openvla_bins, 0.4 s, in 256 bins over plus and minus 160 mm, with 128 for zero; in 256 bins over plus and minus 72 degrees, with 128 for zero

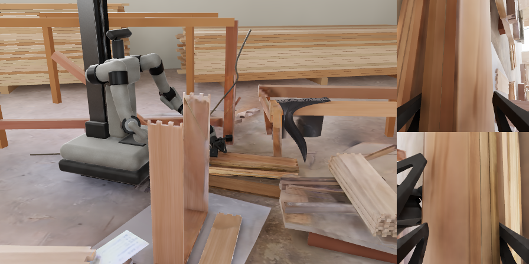R 65 146 1962, 59 31 74, -12 95 -30, 71. L 149 131 2011, 50 66 -56, -3 -63 -78, 70. Camera 901, 0 -94 -34

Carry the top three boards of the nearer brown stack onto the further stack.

126 132 119 124 128 126 200 127 129 129 138 130 125 197
